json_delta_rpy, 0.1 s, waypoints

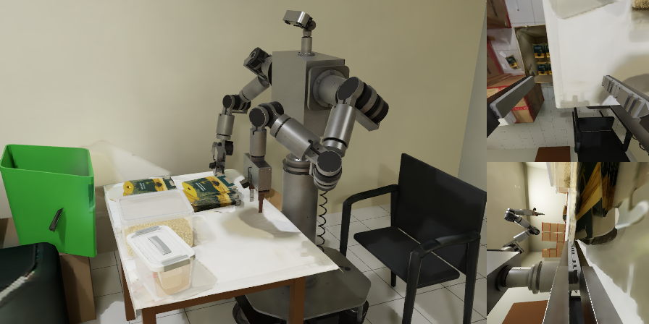R 270 -283 78, 16 98 -12, 8 -13 -99, 1. L 383 432 251, 2 -1 -100, -4 -100 1, 78. Camera 905 1739 908, -32 -88 -34, -94 34 0

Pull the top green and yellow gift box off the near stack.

{"right": {"position": {"x": 0.9, "y": -1.4, "z": 0.1}, "rotation": {"roll": -0.1, "pitch": -0.1, "yaw": -0.1}, "grip": 0.00}, "left": {"position": {"x": 0.2, "y": 0.3, "z": 0.2}, "rotation": {"roll": 0.0, "pitch": 0.0, "yaw": 0.1}, "grip": 0.99}}
